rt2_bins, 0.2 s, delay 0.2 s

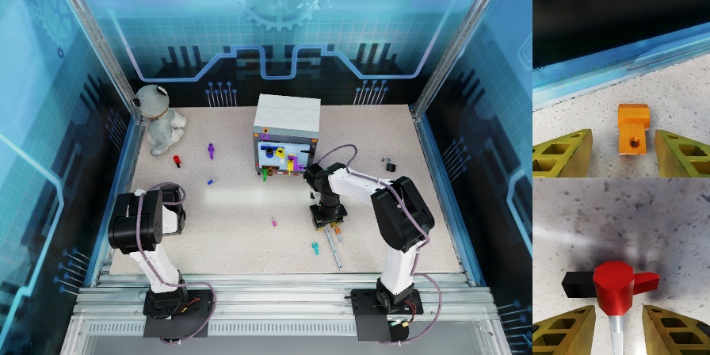R 234 -152 18, -21 -5 -98, 25 -97 0, 31. L 296 471 20, 35 82 -45, 92 -39 -1, 44. Camera -151 34 984, 51 1 -86, 0 -100 -1

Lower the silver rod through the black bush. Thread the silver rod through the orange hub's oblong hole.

0 128 128 128 128 128 128 169 128 128 129 128 127 128 132
